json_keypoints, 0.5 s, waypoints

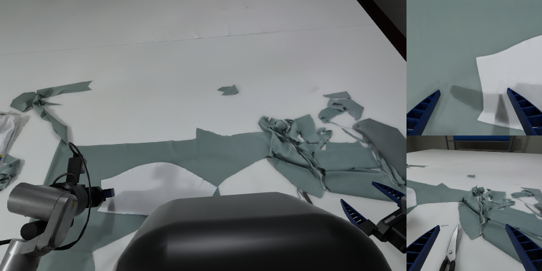R 342 -415 149, 89 37 -27, 39 -92 0, 102. L 468 312 29, 52 -3 -85, 4 -100 6, 102. Camera 25 -6 838, 62 -3 -78, -8 -100 -2
{"right": {"points": [235.1, -459.3, 182.0, 318.1, -358.5, 149.3, 365.2, -471.3, 149.4]}, "left": {"points": [405.4, 316.1, 131.8, 470.1, 251.4, 33.1, 465.0, 373.2, 25.5]}}

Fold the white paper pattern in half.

{"left": {"points": [419.5, 301.6, 130.0, 485.7, 243.4, 28.1, 480.7, 365.5, 28.4]}}
